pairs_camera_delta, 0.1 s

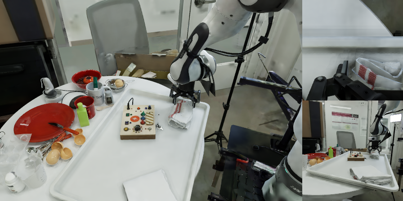R 162 29 1075, 0 79 61, 94 20 -26, 83. Camera 701, 0 -79 -62

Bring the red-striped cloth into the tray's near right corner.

position x=+0 y=-9 z=-8 rotation rx=+0.0 ry=+0.1 rz=-0.2
